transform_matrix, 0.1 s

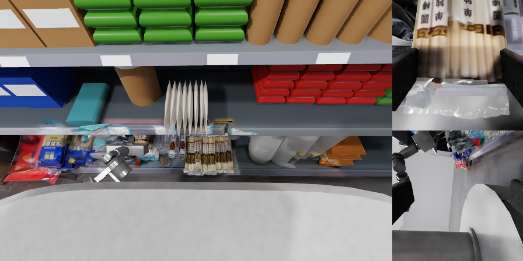R 256 -179 204, 18 98 -9, 11 -11 -99, 94. L 502 336 241, 57 0 -82, 0 -100 0, 68. Base. Camera 62 -1 1122, 52 3 -86, 2 -100 -3
right matrix: 0.977 0.111 0.180 0.256 -0.168 -0.111 0.980 -0.179 0.129 -0.988 -0.090 0.204; gripper: 0.094
left matrix: 0.822 0.005 0.569 0.502 0.005 -1.000 0.001 0.336 0.569 0.002 -0.822 0.241; gripper: 0.068
base: 0.000 0.000 0.000

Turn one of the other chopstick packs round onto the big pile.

right matrix: 0.979 0.202 0.005 0.250 0.029 -0.164 0.986 -0.162 0.200 -0.965 -0.167 0.202
left matrix: 0.823 0.005 0.568 0.502 0.006 -1.000 0.001 0.336 0.568 0.002 -0.823 0.241; gripper: 0.047
base: 0.000 0.000 -0.001
